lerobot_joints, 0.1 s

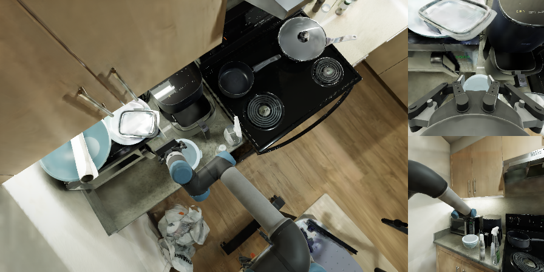R joints -180 -53 80 -149 -95 4, 818 108 251, 52 -9 -85, -12 -99 3, 59. Camera 592 99 1371, 14 -13 -98, -65 -76 0
{"j1.pos": -180.5, "j2.pos": -53.1, "j3.pos": 80.5, "j4.pos": -148.8, "j5.pos": -94.6, "j6.pos": 4.4, "grip.pos": 70}

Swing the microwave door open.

{"j1.pos": -171.7, "j2.pos": -47.9, "j3.pos": 72.9, "j4.pos": -151.5, "j5.pos": -99.3, "j6.pos": 12.0, "grip.pos": 70}
